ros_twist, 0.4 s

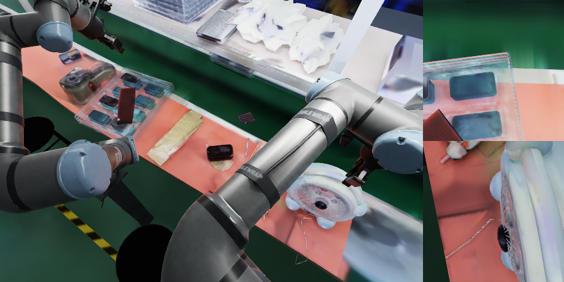R 337 -539 352, -9 2 -100, 98 -17 -9, 28. L 368 369 430, 48 2 -88, 1 -100 -2, 47. Camera -85 -344 944, 46 29 -84, 53 -85 -1

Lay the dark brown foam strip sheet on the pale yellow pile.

right_twist: {linear: {x: -0.001, y: 0.000, z: -0.001}, angular: {x: 0.00, y: 0.00, z: 0.00}}
right_gripper: {position: 0.028}
left_twist: {linear: {x: 0.000, y: 0.000, z: 0.000}, angular: {x: 0.00, y: 0.00, z: 0.00}}
left_gripper: {position: 0.028}
